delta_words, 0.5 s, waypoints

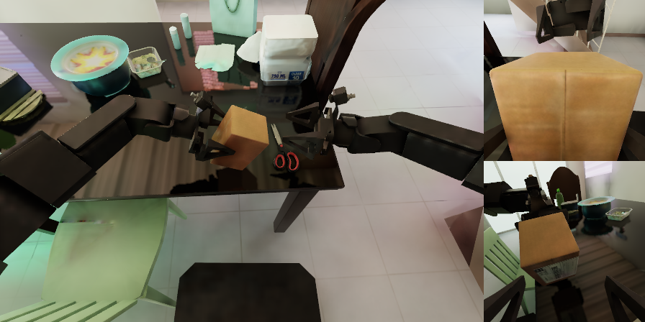R 113 400 322, -97 9 21, 22 20 95, 85. L -27 425 312, 92 39 0, 1 -3 -100, 84. Base. Camera 577, 0 87 50, 100 0 0

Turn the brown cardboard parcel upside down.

R right 33 down 20 near 5 tipnear 19 cw 14 tipright 20 close 65 L left 20 down 21 away 5 tipleft 33 close 17 B500500500
